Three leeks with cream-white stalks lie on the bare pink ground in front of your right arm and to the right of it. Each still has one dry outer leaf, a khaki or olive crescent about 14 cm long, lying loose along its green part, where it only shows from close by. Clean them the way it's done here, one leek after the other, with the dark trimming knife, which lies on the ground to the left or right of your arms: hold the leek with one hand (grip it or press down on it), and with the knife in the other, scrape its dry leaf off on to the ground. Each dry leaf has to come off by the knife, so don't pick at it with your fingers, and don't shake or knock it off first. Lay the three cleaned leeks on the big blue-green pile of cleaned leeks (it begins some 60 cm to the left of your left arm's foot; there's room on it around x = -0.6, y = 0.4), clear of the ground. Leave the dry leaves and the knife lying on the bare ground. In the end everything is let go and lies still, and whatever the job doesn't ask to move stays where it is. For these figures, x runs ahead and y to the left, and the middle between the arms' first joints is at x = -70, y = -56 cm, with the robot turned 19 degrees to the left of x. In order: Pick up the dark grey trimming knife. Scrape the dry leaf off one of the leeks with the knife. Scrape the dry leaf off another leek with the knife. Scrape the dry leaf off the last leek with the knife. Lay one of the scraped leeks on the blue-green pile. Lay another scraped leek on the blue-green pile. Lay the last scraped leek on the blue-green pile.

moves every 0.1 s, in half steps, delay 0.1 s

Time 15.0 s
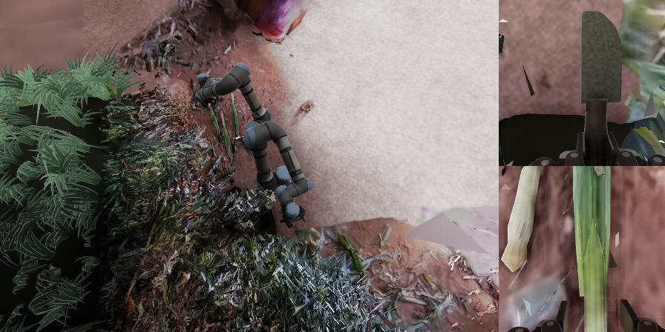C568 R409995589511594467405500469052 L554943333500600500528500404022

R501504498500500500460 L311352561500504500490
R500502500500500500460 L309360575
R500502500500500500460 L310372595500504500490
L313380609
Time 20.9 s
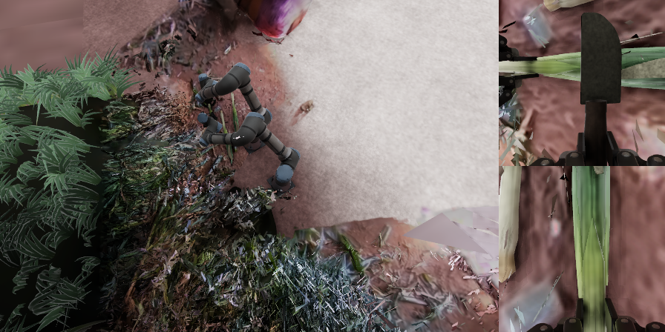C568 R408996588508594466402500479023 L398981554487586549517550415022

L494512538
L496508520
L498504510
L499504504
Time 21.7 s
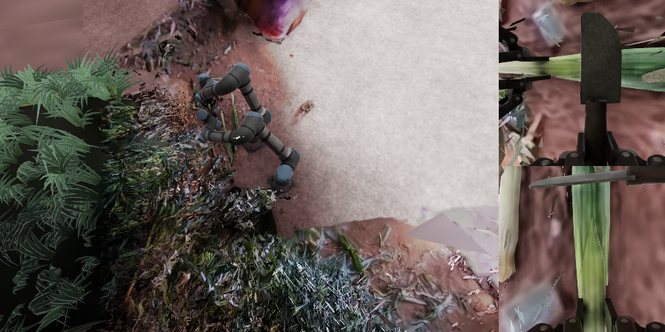C568 R408996588508594466402500479023 L397983560487587548518550415022

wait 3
L500508500503500499490
L499518502504500500490
L500524500
L499528497
L500528494
L502526490
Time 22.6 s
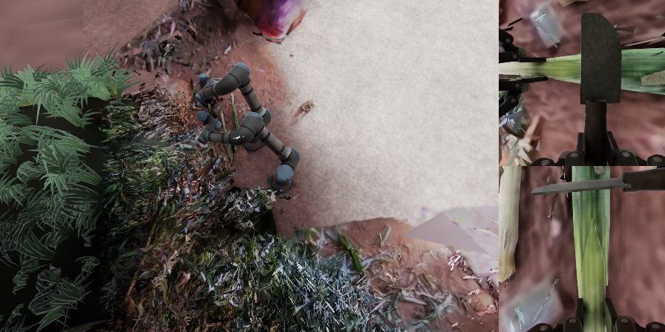C568 R407996588508594466402500479023 L397986560488586550518551416022

L505518476
L508512462
L511508444
L513500430
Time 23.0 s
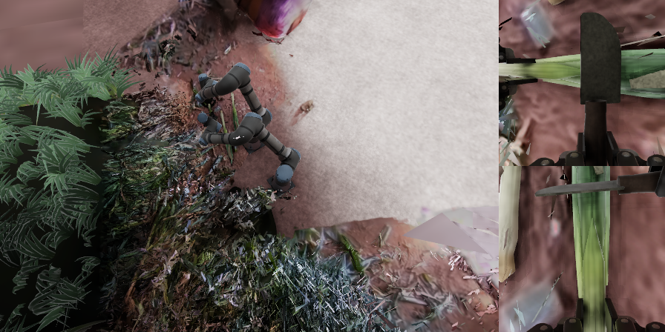C568 R407996588508594466402500479023 L398989558488586550518551416022

L517498408
L522498390
L526496379
L527496371
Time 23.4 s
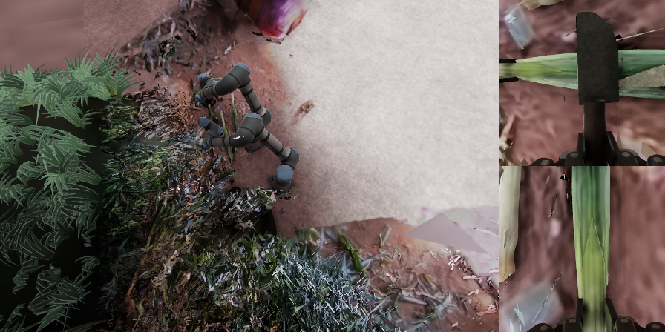C568 R407996588508594466402500479023 L400989548488586550518551416022

L529496367
L529494365
L530494364
L530494364
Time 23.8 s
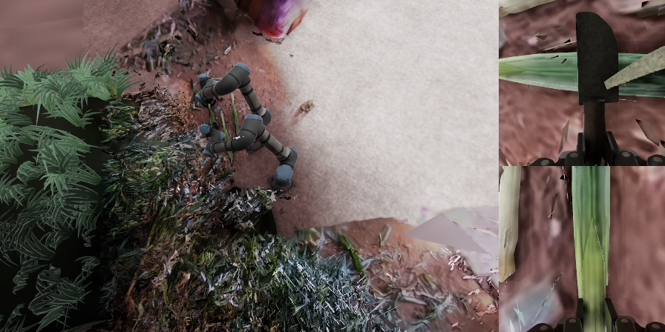C568 R407996588508594466402500479023 L404989532488586550518551416022

L530494364
L530496364
L530496364
L530496364
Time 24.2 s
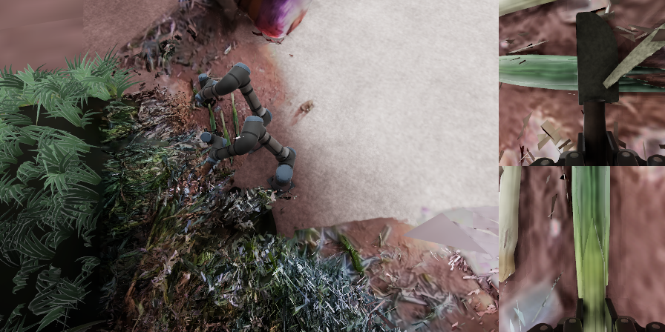C568 R407996588508594466402500479023 L407989516488586550518551416022

L530496364
L530496364
L530496364
L530496364
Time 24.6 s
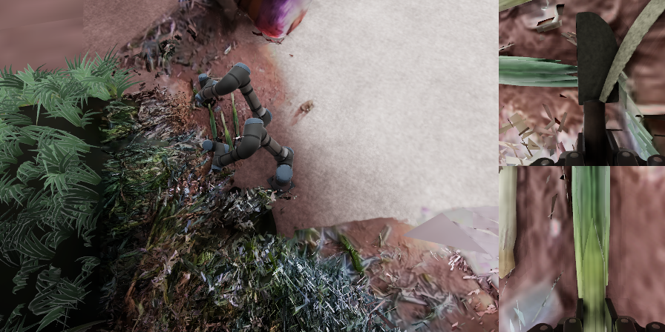C568 R407996588508594466402500479023 L411989500488586550518551416022

L525480394
L518464421
L510432459
L503404486
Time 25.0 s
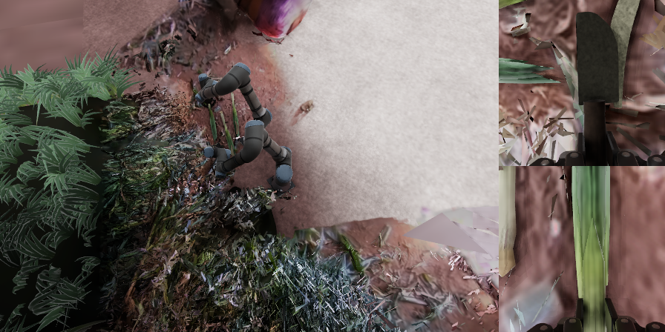C568 R407996588508594466402500479023 L414988486488586550518551416022

L500402500
L497406507
L497430507
L498454506
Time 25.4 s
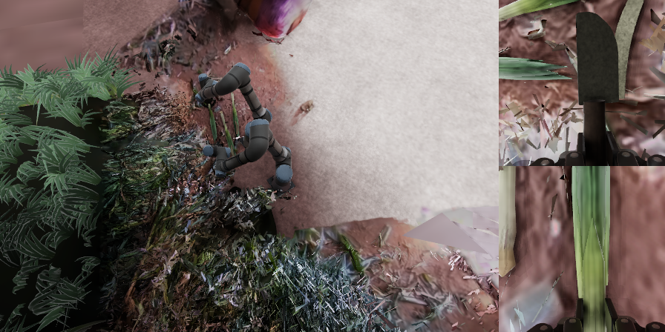C568 R407996588508594466402500479023 L414977485488586550518551416022

L499472504
L497484501
L497490501
L498496499
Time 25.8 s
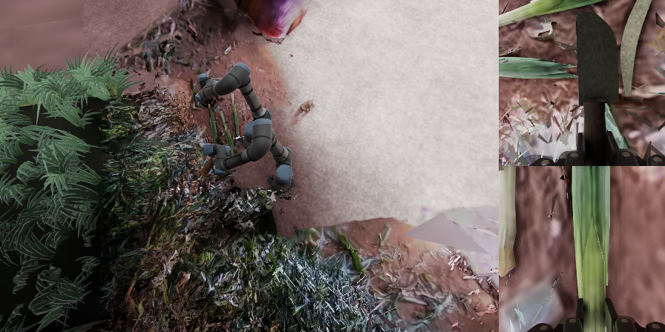C568 R407996588508594466402500479023 L414973486488586550518551416022

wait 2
L500504500
L500504500
L500504500
L502506501
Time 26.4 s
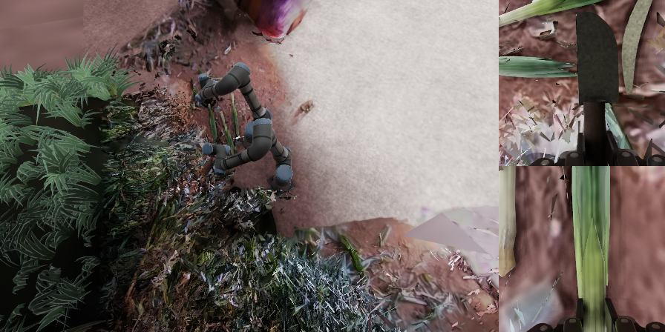C568 R407996588508594466402500479023 L414972486487586550518551416022

L503506499
L503504499
hold
hold
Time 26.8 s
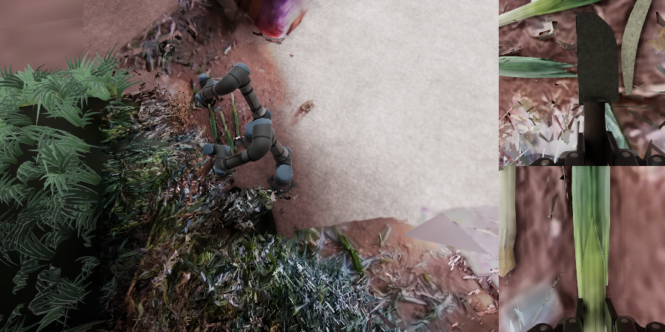C568 R407996588508594466402500479023 L414973486487586550518551416022

hold
hold
R500500500500500500529
R500500500500500500529
R500500500500500500529
